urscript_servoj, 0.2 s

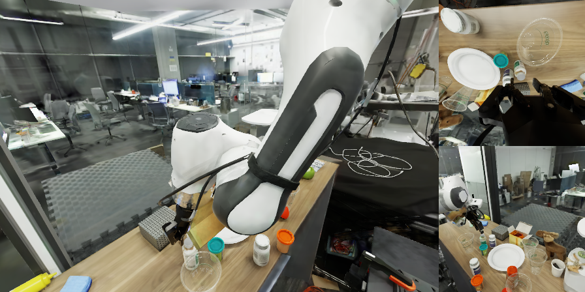R joints 14 26 4 -126 -28 164 45, 577 197 133, 25 -2 -97, 6 100 0, 49. Camera 267 383 541, 64 -66 -40, -73 -68 -5
servoj([0.2423, 0.4566, 0.0657, -2.1957, -0.4859, 2.8698, 0.7923])
rq_move(102)

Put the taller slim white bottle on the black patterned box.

servoj([0.2452, 0.4842, 0.0586, -2.1889, -0.4882, 2.8899, 0.8007])
rq_move(104)
